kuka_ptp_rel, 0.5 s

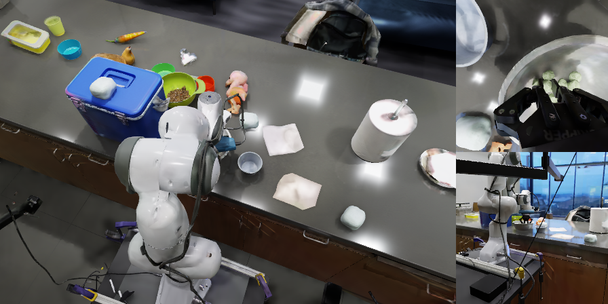R joints 10 5 -2 -140 1 146 -20, 480 69 32, 0 0 -100, -46 89 0, 23. Camera -138 -203 1141, 49 16 -86, 32 -95 0

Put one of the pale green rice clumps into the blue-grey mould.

PTP_REL {A1 0.03, A2 0.00, A3 0.02, A4 0.01, A5 -0.03, A6 -0.01, A7 0.07}
GRIP(24.0)
